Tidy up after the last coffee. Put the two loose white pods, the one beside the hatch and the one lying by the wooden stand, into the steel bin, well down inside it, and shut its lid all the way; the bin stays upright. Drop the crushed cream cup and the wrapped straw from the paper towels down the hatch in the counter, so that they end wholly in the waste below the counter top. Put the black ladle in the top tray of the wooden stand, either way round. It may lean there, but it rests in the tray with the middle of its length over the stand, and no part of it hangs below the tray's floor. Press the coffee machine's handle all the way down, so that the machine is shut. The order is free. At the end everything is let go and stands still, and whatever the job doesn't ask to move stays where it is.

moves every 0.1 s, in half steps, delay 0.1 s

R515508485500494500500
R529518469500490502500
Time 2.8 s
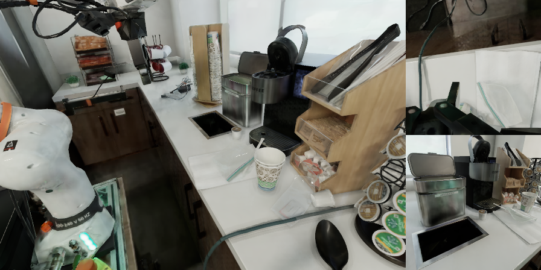C530 R461537386513598485480517596088e353490332

R546526448500484502500
R559534435502478504500
R565536429502476504500
R550528446500482504500
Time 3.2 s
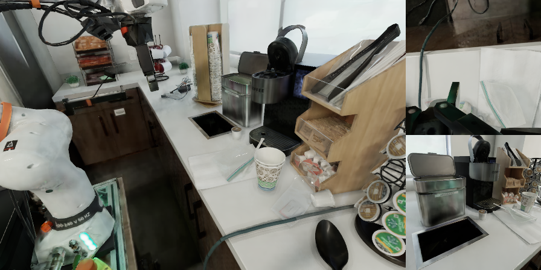C530 R467541379513598487473516595088e354489331

R550528448500480504500
R555528444500478502500
R563532435500476502500
R553528444500482502500
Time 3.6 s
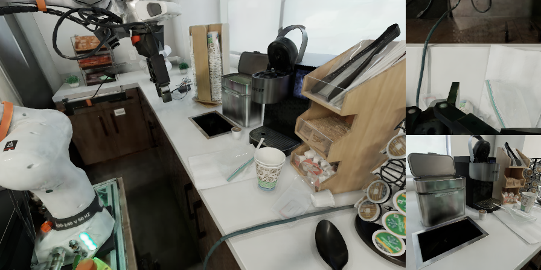C530 R474545371512599489464515592088e357487330

R555528442500482502500
R557530441498480502500
R563532431498476504500
R553528442498480504500
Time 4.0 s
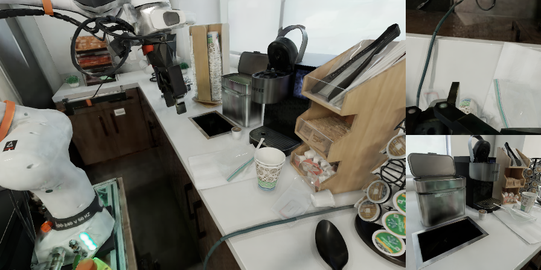C530 R482550363512599491455514588088e361485329

R555528440500480504500
R559530439498480502500
R567532431498478502500
R555524440498482502500
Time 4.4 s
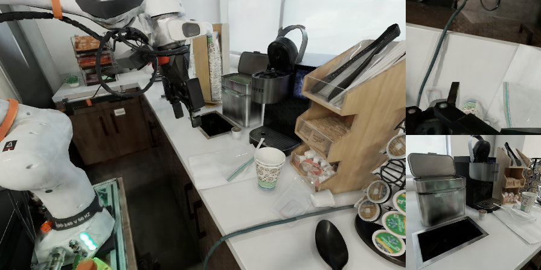C530 R489555355511599492446512583088e366483329

R557524439498480504500
R563524437498478504500
R571524429498476504500
R561520439498482504500
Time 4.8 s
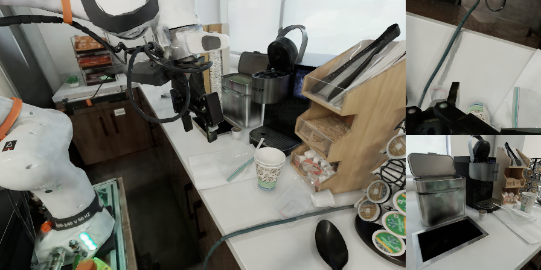C530 R496560347510599494438511578088e372480329

R563522439498482504500
R567522437498480504500
R571526429498476504500
R561520441498480504500
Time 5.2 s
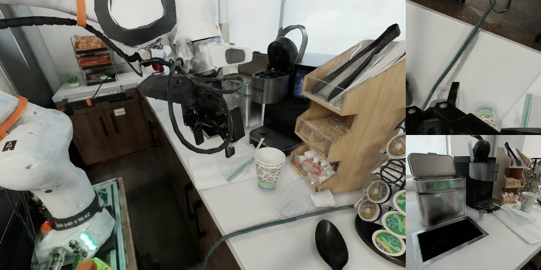C530 R503564339509600496431509572088e380477330

R565522441498480504500
R569524439498478504500
R575526433498476504500
R563522445498482502500
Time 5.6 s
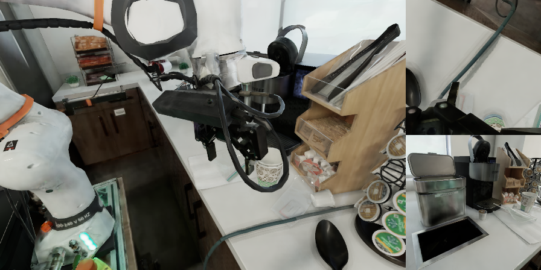C530 R510569330508600496424508564088e389475331

R564524447500482504500
R568526447502480504500
R575528439502478504500
R564522447500482502500
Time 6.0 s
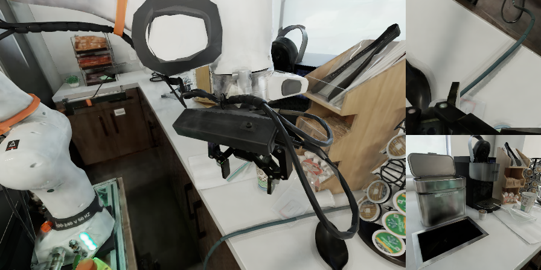C530 R518573322506600497418507557088e399473333

R567526445500482504500
R571528445500480504500
R577532437500480504500
R567526445500484502500
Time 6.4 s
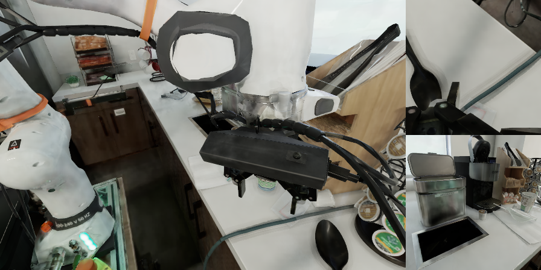C530 R525578314505600499413505549088e410473336

R567530443498484502500
R571534441498482502500
R575538433498480504500
R565530441498484504500
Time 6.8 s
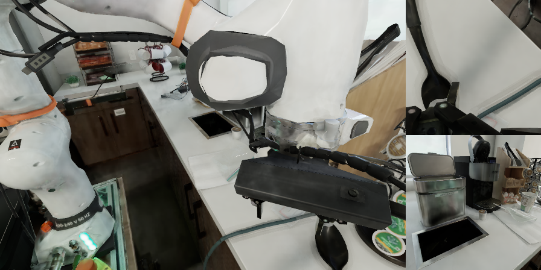C530 R532583307504600500409503541088e423475341

R565536435498484504500
R565540435498484504500
R567544431500482504500
R557536445500486504500
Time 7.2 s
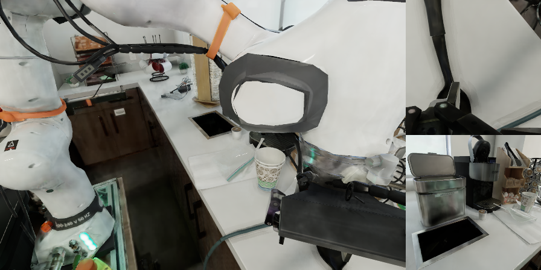C530 R540589299503600500406503534088e436480345

R556540447500486504500
R556540455502488504500
R554538456502488504500
R550534460502490504500
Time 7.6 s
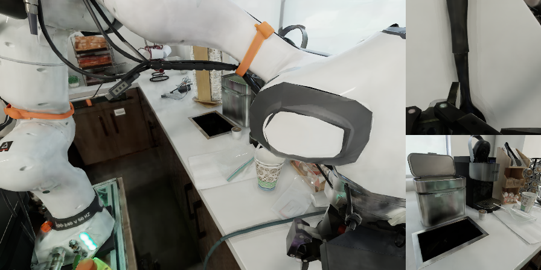C530 R546595291501600498404502528088e447486346

R544528466504490502500
R533516479504494502500
R529510483504494500500
R527506487504494500500
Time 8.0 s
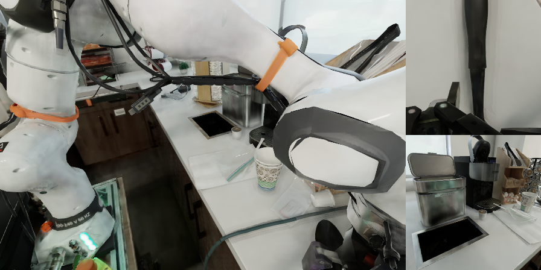C530 R550600286500600498403501525088e454491345

R527506487506494500500
R525506487506496500500
R523508487506496500500
R523508487504496500500
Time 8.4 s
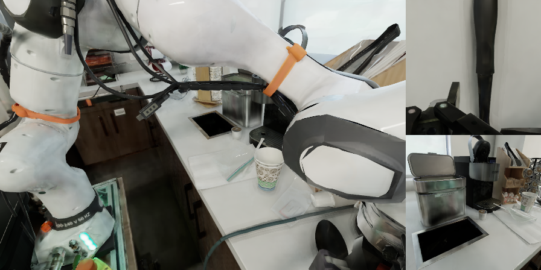C530 R552602284500600498403500523088e457493345

R523508489504496500500
R520504493
R516500495
R514498499
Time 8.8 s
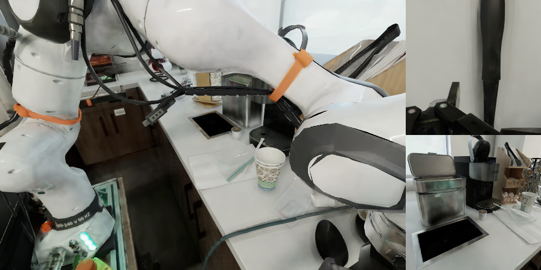C530 R554603283499600497402500522088e459495344

R512496499506498500500
R512496501506498500500
R510496498
R506498498
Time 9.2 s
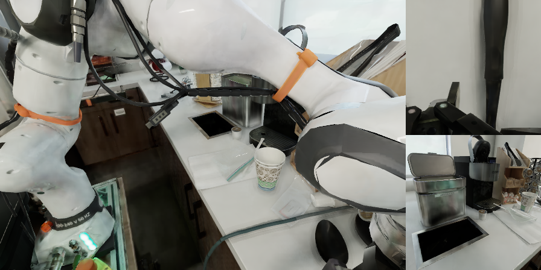C530 R555603283499600499402500521088e459496343

hold
hold
hold
hold
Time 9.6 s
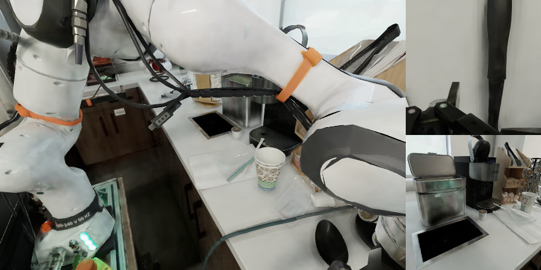C530 R556603283499600500402499521088e460497343

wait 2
R500522500500500500480
R502542500500500500480
R502544500500500500483
R502550496498500498481
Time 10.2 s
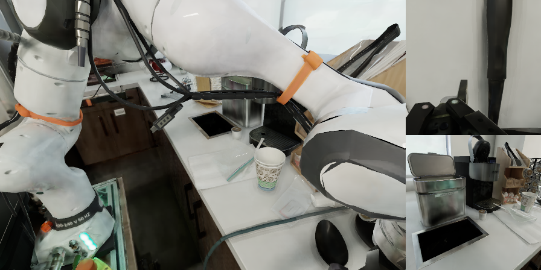C530 R555606283498600501402498521071e461498342

R504546494498500496487
R506542494498500496491
R504536494
R502528494
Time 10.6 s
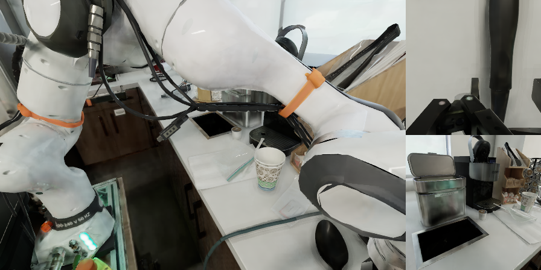C530 R556612283498600501402498521055e463500342

R504522496
R504520496
R504520496
R502522496
